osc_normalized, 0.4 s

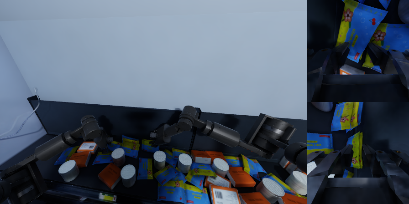R 617 5 118, 49 41 -77, 86 -11 49, 22. L 633 311 34, 35 2 -94, -92 -17 -34, 44. Base. Camera 107 -1 653, 90 -1 -44, 0 -100 1

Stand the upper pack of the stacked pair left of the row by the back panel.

[0.000, 0.000, 0.000, 0.000, 0.000, 0.000, 0.40, 0.032, -0.009, -0.007, -0.002, -0.004, -0.003, -0.13, 0.000, 0.000, 0.001]
